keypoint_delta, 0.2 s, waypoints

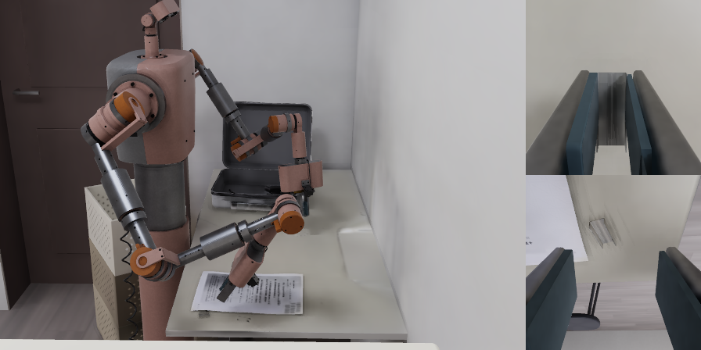R -97 799 1329, -53 85 6, -10 1 -100, 33. L 133 777 1786, 9 98 -19, -91 0 -41, 11. Camera 879, 0 34 94, 100 0 0

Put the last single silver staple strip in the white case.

R500500500500500495501500504 L500474502510500502491500493
